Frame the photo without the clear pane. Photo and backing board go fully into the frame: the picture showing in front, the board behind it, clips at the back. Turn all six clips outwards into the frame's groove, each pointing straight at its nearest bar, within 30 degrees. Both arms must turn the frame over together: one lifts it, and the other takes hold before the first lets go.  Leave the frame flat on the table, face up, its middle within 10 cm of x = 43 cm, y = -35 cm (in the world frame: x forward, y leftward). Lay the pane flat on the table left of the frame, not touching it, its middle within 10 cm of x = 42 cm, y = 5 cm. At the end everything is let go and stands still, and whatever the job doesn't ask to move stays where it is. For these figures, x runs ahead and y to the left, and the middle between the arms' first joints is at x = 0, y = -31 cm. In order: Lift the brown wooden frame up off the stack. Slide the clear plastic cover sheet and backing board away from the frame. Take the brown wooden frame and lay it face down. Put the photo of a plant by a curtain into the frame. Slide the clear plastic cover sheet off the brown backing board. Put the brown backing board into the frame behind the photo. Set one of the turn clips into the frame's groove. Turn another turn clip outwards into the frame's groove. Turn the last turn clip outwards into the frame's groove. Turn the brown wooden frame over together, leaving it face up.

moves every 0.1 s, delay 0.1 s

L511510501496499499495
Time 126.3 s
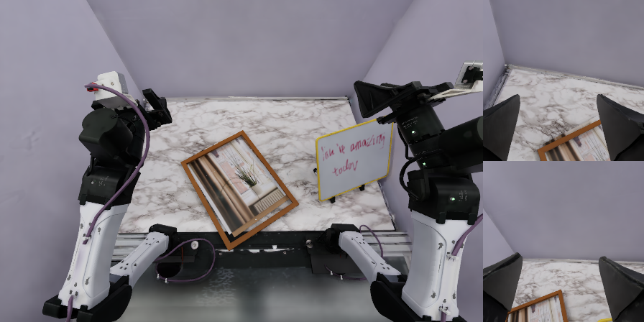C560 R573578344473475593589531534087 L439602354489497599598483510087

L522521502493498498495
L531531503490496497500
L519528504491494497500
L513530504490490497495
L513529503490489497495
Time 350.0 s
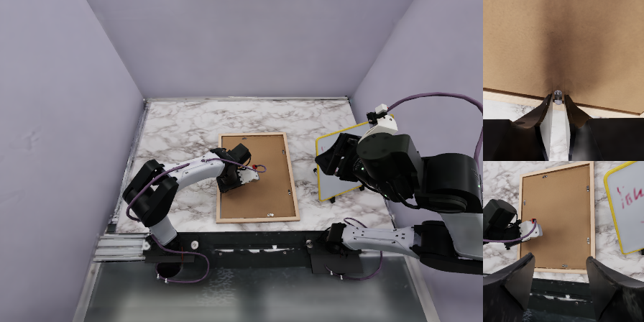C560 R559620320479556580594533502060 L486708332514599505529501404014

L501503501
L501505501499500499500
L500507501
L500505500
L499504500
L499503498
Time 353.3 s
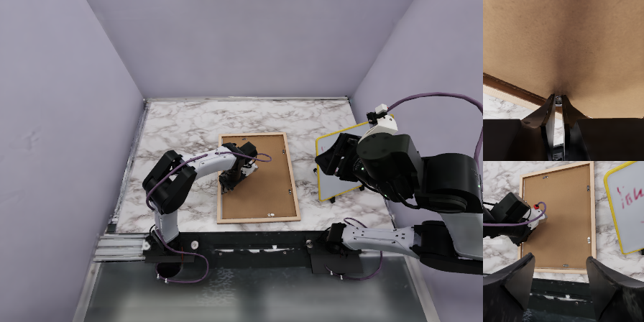C560 R559620320479556580594533502060 L487711333496600502569504428008

L495489501500467509492
L494491502501474509492
L493493503501482508500
L493495503502489506500
L493497503502493505500
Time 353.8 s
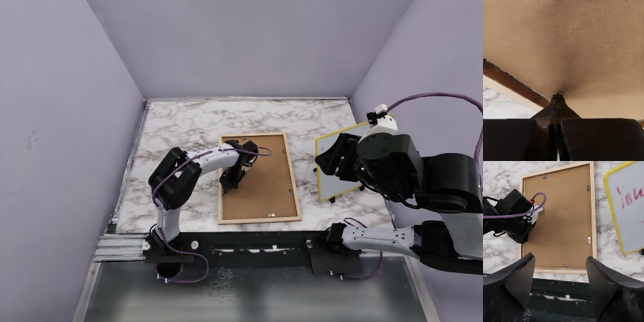C560 R559620320479556580594533502060 L487712332491600499586507449000

L493499503501495505500
L493500503501496505500
L493500502500504505500
L493500501499512505500
L493500501498519505500
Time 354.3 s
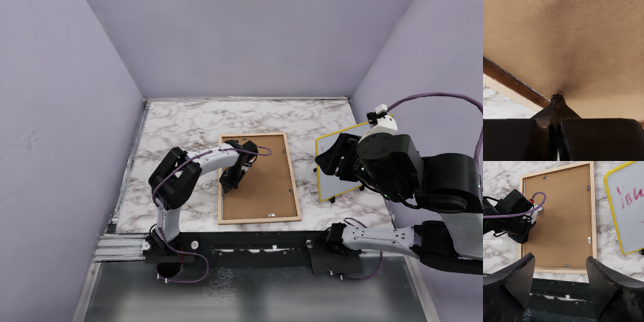C560 R559620320479556580594533502060 L487712332491600498585507448000

L494500501498524505500
L494500502498527505500
L493500502498529504500
L493500502498529503500
L493500502498529502500
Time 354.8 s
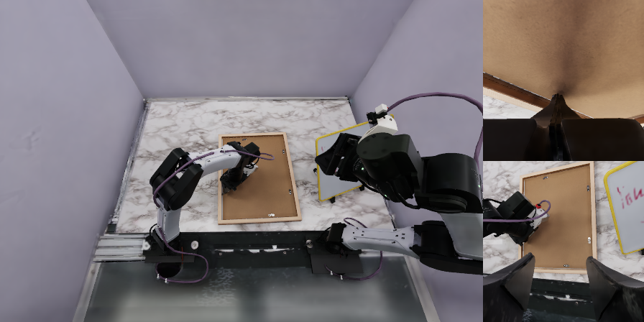C560 R559620320479556580594533502060 L487712332492600498567504426000

L494500502499530501500
L494500502499530500500
L494500502500530498500
L494500502500529498500
L495500502501530498500
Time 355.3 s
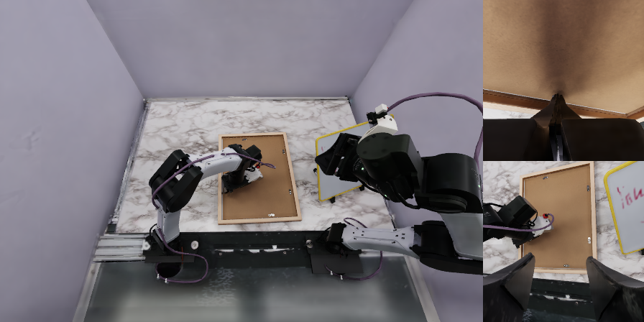C560 R559620320479556580594533502060 L487712331495600496542499409000

L495500502501530499500
L495500503501530500500
L495500503501530501500
L495500504501522501500
L495501504502515502500
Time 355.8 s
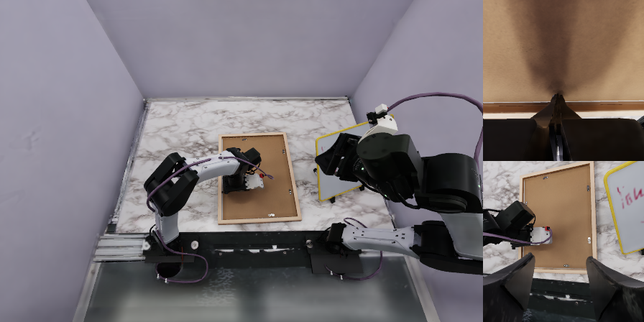C560 R559620320479556580594533502060 L487712330499600496510496401000

L495501505502508502500
L495501505503504502500
L495501505503503502500
L495501505503502502500
L495501505503502502500
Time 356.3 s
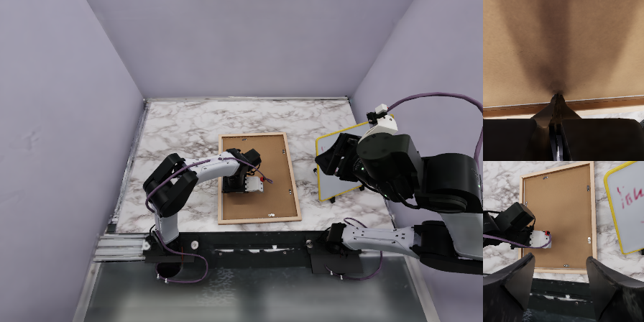C560 R559620320479556580594533502060 L487712330499600495501495400000

L495501505503501503500
L495501505503501503500
L495501505503501503500
L495501505503501503500
L495501505503501503500
L495501505503501503500
L495499505503501503500
L495497505503501503500
L495493505503501503519
L495489505503501503519
L495488506505493502517
L496488508507486501500
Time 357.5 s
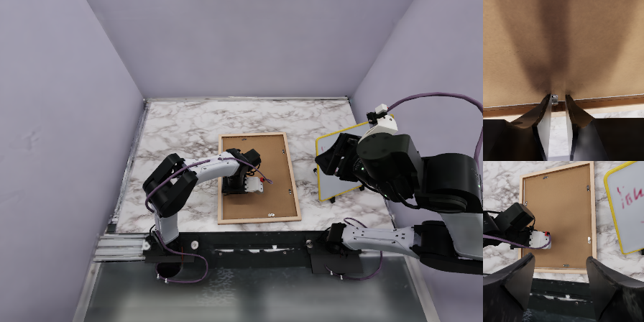C560 R559620320479556580594533502060 L487712330499600494501494400017

L496488508508479501500
L495487508509474500500
L495486508510471499500
L495486508511469499500
L495485508511469499500
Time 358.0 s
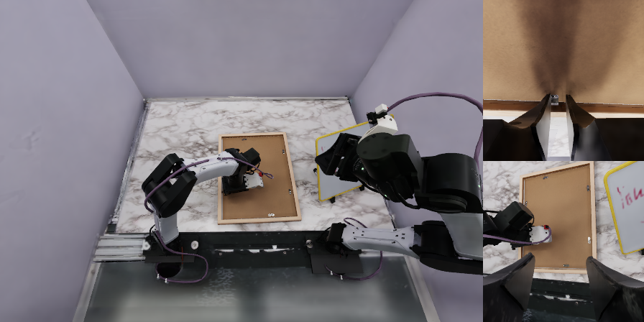C560 R559620320479556580594533502060 L487712330500600499521499402018

L494484507510468500500
L494484507510468500500
L493483506510468499500
L493484505508475500500
L493485504507483500500
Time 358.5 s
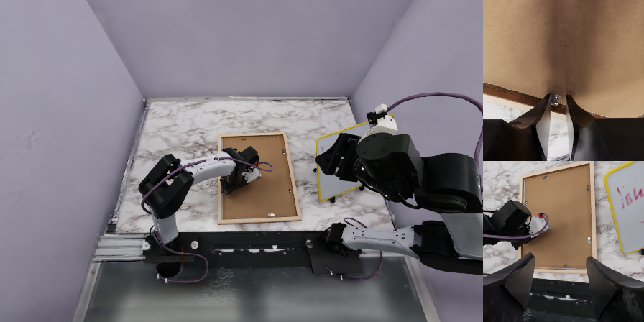C560 R559620320479556580594533502060 L488711332501600508552506415018

L493486503505489501500
L494486503504493502500
L494486503504494502500
L494486503503495502500
L494487502503496501500
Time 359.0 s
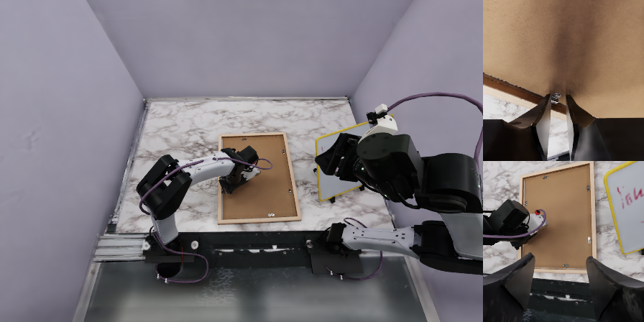C560 R559620320479556580594533502060 L487710332500600509558508419018

L497489503503498501500
L500492504
L501497503
L503499503
L504499503
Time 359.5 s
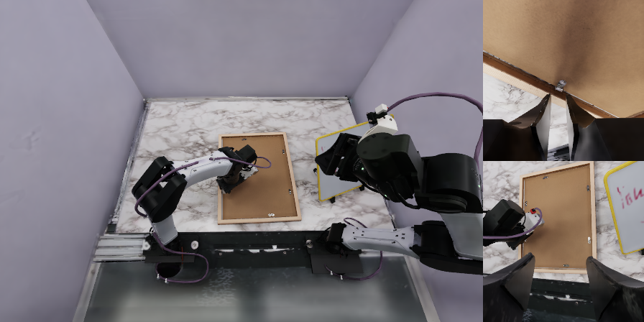C560 R559620320479556580594533502060 L485708332497599512560511421018

L504499503
L503500502
L502501501
L502502500
L501502500
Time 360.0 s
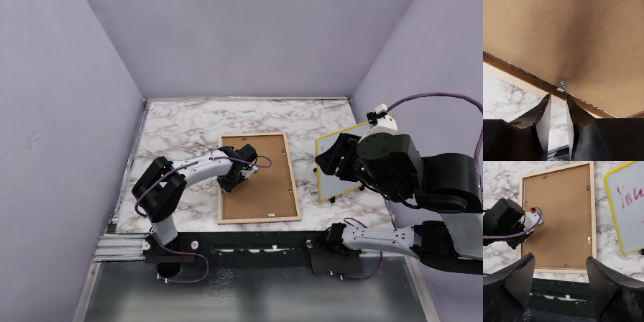C560 R559620320479556580594533502060 L486707333498599513560511421018

L501502500
L501502500
L501502500
L501502500
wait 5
L499491506500495500496
L499481513500489500500
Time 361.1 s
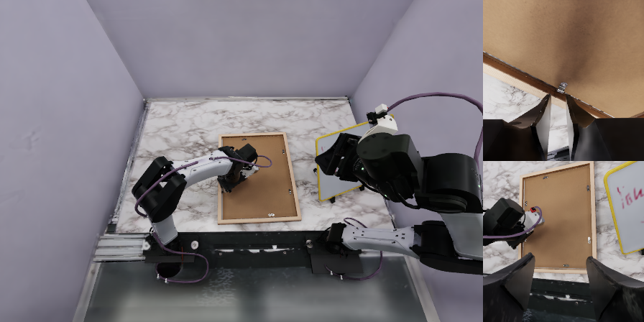C560 R559620320479556580594533502060 L486707333499599513560511421017

L498481523501482499500
L495487529502475500500
L490497527501472501500
L489501526500470502500
L490500527501470502500
